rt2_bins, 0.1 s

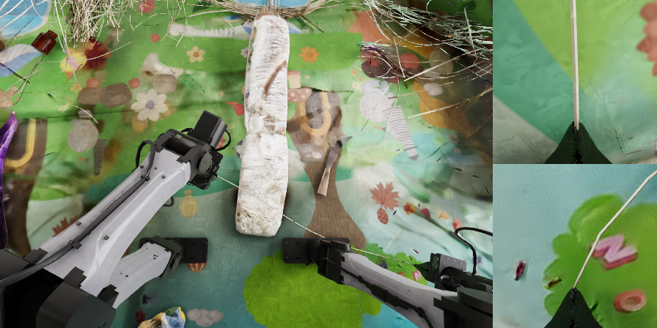R -42 -502 31, 0 1 -100, -96 29 0, 0. L 228 108 58, 0 1 -100, 89 -46 -1, 1. Camera 145 1 635, 18 -1 -98, 0 -100 1

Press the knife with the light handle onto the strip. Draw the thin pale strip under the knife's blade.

0 139 124 124 129 128 135 255 126 129 128 129 128 133 255
